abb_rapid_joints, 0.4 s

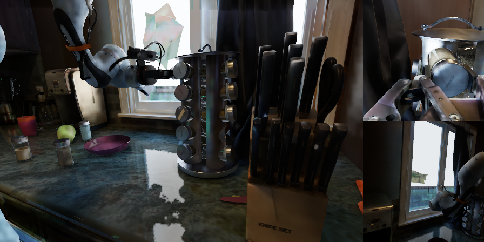R joints 27 23 -12 -116 -70 78 -39, 514 -130 294, -13 -99 2, -99 13 0, 47. Camera -47 -405 278, 88 42 -24, 42 -91 -4
MoveAbsJ [27.0,23.2,-11.9,-116.1,-69.7,77.7,-39.4], vmax, fine, tool0;
g_MoveTo 46.6;

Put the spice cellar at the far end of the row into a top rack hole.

MoveAbsJ [24.4,20.8,-14.2,-119.8,-73.1,81.8,-38.9], vmax, fine, tool0;
g_MoveTo 6.3;
